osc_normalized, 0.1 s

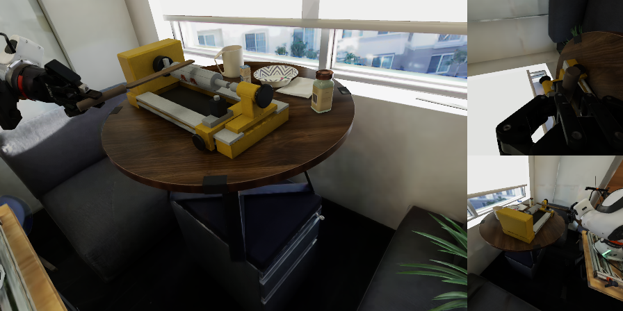R 379 -5 162, 46 -85 -25, -1 28 -96, 20. Camera 218 -588 370, 54 59 -60, 67 -73 -11

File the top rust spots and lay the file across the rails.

[-0.055, 0.026, -0.052, 0.000, 0.000, 0.000, 1.00]
